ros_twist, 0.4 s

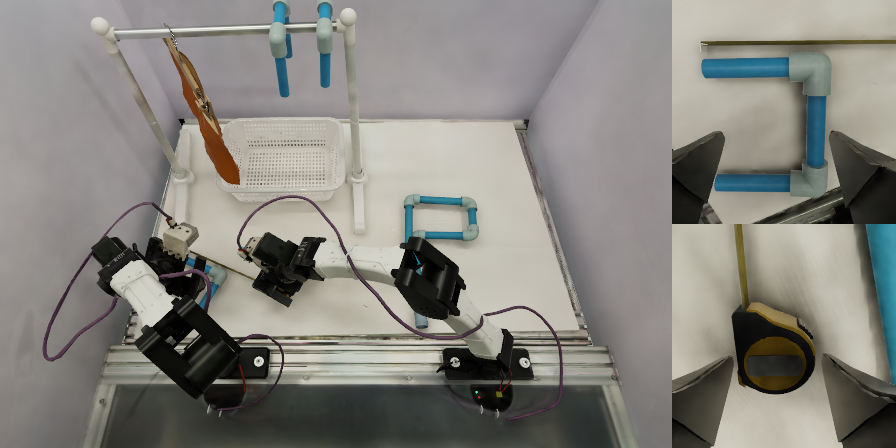R 189 173 24, 18 40 -90, 91 -41 0, 73. L 186 409 90, 56 -25 -79, -40 -92 1, 86. Camera -164 49 967, 49 0 -87, 0 -100 0

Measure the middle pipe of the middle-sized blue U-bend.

right_twist: {linear: {x: -0.001, y: -0.002, z: -0.010}, angular: {x: 0.00, y: 0.00, z: 0.00}}
right_gripper: {position: 0.074}
left_twist: {linear: {x: 0.000, y: 0.000, z: 0.000}, angular: {x: 0.00, y: 0.00, z: 0.00}}
left_gripper: {position: 0.086}
